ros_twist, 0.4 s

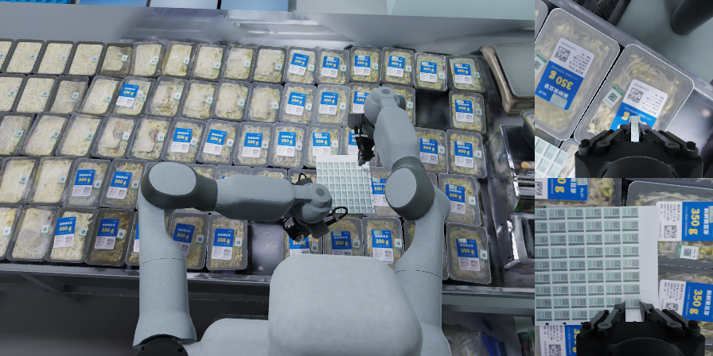R 690 -239 82, 0 0 -100, 100 3 0, 22. L 404 -42 88, 1 0 -100, -51 86 0, 12. Camera -43 35 1319, 47 2 -88, 5 -100 0

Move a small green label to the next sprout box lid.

right_twist: {linear: {x: 0.001, y: 0.001, z: 0.023}, angular: {x: 0.00, y: 0.00, z: 0.00}}
right_gripper: {position: 0.016}
left_twist: {linear: {x: -0.003, y: 0.002, z: -0.007}, angular: {x: 0.00, y: 0.00, z: 0.00}}
left_gripper: {position: 0.005}
